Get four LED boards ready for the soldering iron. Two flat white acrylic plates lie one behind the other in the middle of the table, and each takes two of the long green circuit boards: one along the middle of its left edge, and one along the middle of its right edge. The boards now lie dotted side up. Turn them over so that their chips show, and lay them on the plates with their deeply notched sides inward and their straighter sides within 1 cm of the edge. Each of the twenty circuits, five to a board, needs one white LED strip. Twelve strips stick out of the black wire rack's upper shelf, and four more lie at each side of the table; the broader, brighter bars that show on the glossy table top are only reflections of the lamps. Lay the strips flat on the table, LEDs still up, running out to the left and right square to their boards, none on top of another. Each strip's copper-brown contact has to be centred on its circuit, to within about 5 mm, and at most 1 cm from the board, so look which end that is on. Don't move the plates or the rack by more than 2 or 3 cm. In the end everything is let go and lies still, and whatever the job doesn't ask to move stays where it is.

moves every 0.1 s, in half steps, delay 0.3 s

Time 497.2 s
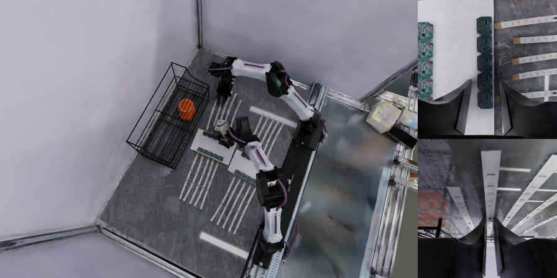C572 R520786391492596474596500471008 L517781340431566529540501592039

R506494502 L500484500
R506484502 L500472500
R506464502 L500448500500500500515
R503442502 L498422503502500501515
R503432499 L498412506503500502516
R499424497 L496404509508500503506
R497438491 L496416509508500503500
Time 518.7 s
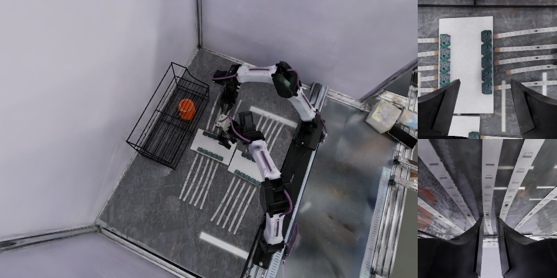C572 R526785381492596475593498464018 L519763339431565530540500591077

R516472516506496502500 L512496475
R522488517507494500500 L510494478
R525496517507494500500 L511488481
R528500519508494498500 L509486482
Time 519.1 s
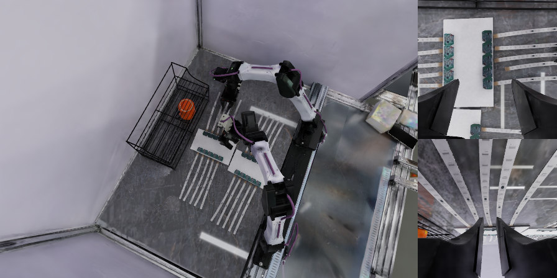C572 R526779380492596475594499465018 L520760338431565531540500591079

R525500524509494501500 L509486482
R522502529511494502500 L507486486
R517500528511494502500 L504490491
R514498526511496502500 L499498494
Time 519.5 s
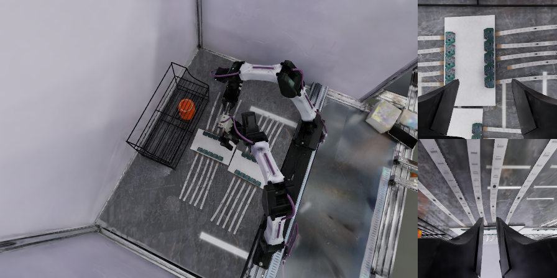C572 R529779380494596474594497466018 L521760336430565530540501591079

R509496523511496502500 L499506494
R508494520508498503500 L499508497
R506494521508498503500 L500506500
R507494519508498503500 L499504502
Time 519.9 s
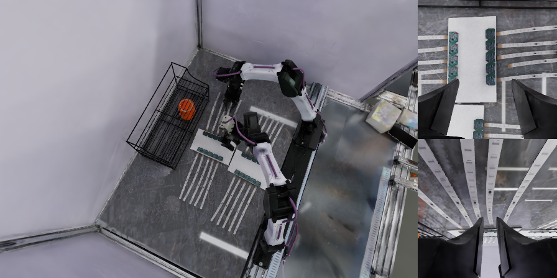C572 R530780381494597475595497468018 L521758335430565530540501592079

R505494518506498502500 L499504502
R504496512
R503500507
hold
